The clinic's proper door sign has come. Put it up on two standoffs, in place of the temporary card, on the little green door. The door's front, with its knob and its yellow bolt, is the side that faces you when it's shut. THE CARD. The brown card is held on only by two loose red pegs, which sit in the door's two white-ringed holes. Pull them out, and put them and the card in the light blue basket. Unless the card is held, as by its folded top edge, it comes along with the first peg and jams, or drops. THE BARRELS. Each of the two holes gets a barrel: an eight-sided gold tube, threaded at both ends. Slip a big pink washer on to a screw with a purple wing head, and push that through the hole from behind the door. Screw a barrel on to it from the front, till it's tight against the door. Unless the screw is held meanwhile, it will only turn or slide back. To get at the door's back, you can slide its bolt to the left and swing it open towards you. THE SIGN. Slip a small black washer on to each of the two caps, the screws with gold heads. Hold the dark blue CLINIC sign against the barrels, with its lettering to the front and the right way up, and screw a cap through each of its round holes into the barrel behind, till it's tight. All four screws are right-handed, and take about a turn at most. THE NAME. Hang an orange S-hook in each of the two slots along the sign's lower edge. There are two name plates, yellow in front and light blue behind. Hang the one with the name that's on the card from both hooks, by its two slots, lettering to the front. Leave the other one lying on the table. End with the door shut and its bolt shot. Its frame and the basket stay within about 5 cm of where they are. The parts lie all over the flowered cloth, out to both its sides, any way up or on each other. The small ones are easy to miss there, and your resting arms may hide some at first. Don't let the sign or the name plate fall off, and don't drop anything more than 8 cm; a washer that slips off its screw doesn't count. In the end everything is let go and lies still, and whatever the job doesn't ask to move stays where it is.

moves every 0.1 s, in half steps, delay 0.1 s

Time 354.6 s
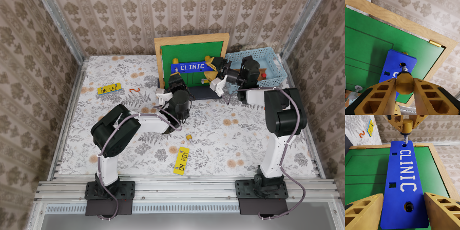C560 R530685415411499545501400501058 L500681403491500600462407497024

L499504502
hold
hold
hold
hold
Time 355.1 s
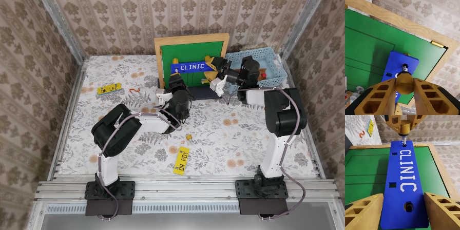C560 R530685415411499545501400501058 L500682403491501600463407497024

L499498502499500514490
L499498502497498530490
L499498504495498546490
L499498504495498556490
L499498504495498561490
L499498504493498562490
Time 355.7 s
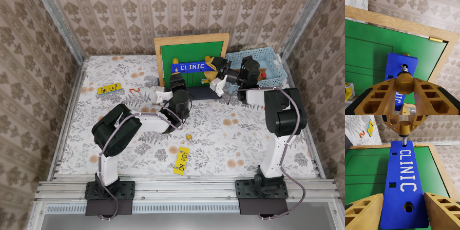C560 R530685415411499545501400500058 L500683403490500600480402498024

L499498504495500564490
L501496506494500565490
L501498506494500565490
L501498506494498565490
L502498504494498565490
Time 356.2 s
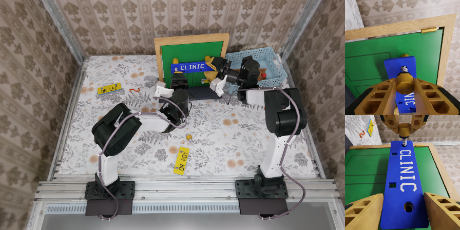C560 R530685415411499545501400500058 L499682404490500600515401502024

L501500506494498565490
L499498504494498565490
L499498504494498565490
L499498504498500509490
L500498503503502455490
